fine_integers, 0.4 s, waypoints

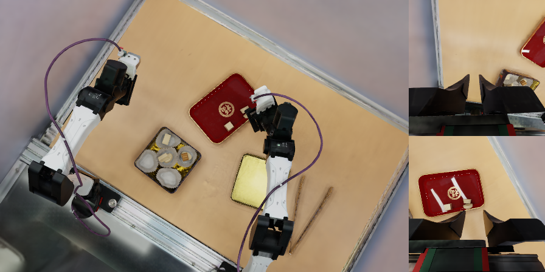R 519 -45 118, 44 65 -62, 86 -49 10, 48. L 334 355 168, 48 11 -87, 18 -98 -2, 27. Camera 183 -42 1485, 12 8 -99, 52 -85 0
51884,-4481,11817,-21693,-13282,-11251,4795,33447,35456,16800,-29618,-2613,-7773,2679

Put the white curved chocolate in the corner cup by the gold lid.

51127,-2851,9707,-21053,-14776,-9717,4772,33644,34986,16992,-29961,-2042,-7960,2698
